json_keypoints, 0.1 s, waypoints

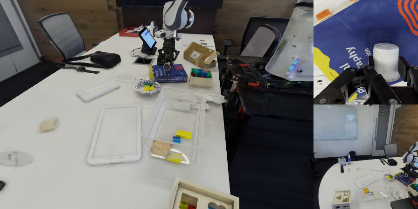R 555 -203 91, 0 10 -100, -98 19 2, 41. Camera 415 783 510, 17 -78 -60, -98 -21 0
{"arm": {"points": [555.3, -214.3, 210.0, 585.0, -208.4, 89.9, 525.1, -196.8, 91.2]}}

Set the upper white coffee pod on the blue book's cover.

{"arm": {"points": [557.5, -214.6, 203.2, 599.0, -209.2, 83.6, 519.2, -194.0, 84.2]}}
